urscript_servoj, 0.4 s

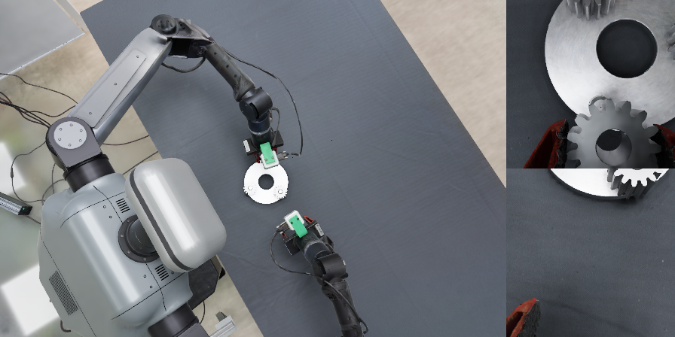R joints 17 125 -52 -14 -55 -20, 330 -168 81, -1 49 -87, 100 2 0, 70. L joints -21 148 -69 8 60 29, 366 53 70, -12 -47 -87, -97 24 0, 42. Camera 246 -61 1231, 6 9 -99, 86 -52 0
servoj([0.3044, 2.1730, -0.9158, -0.2501, -0.9517, -0.3462]) # right
rq_move(44) # right
servoj([-0.3629, 2.5878, -1.2095, 0.1401, 1.0414, 0.5019]) # left
rq_move(129) # left

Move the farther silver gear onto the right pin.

servoj([-0.4083, 2.4689, -1.3194, -0.0955, 1.1101, 0.9238]) # left
rq_move(255) # left
